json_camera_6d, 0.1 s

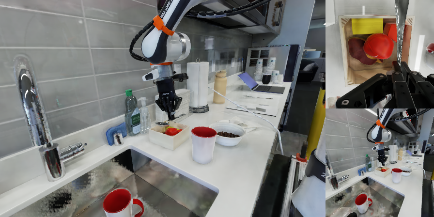R 37 38 676, 19 96 19, 76 -2 -65, 7. Camera 372, -4 -95 -32
{"arm": {"position": [0.037, 0.038, 0.676], "rotation": [0.623, -0.268, 0.735, 0.758, -0.023, -0.652], "gripper": 0.007}}

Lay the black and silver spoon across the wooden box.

{"arm": {"position": [0.039, 0.037, 0.677], "rotation": [0.622, -0.268, 0.735, 0.758, -0.028, -0.652], "gripper": 0.000}}
